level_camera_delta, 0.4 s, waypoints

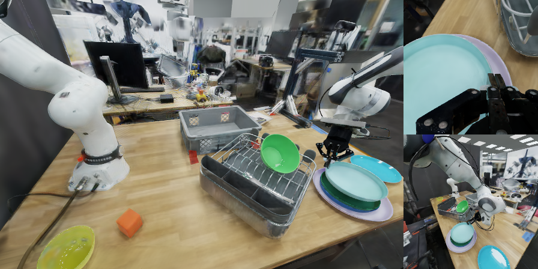R 525 460 489, -44 68 -58, -62 24 75, 4. Camera 536, 1 55 84, 100 -2 0

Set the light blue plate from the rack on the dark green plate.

R499497497499500500497
